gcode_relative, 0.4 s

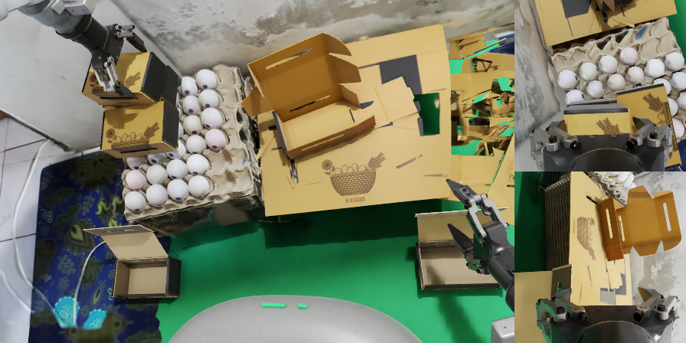R 366 -257 268, 75 47 -47, 51 6 86, 96. L 603 309 347, 0 -10 -100, -100 7 0, 96. Camera 161 -203 1006, 32 33 -89, 10 -94 -32

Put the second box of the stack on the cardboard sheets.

T1 G91 G1 X0.0 Y0.0 Z0.0 A0.0 B0.0 C0.0 S96.6
T2 G91 G1 X2.0 Y3.8 Z-15.2 A-10.1 B0.6 C0.1 S91.2
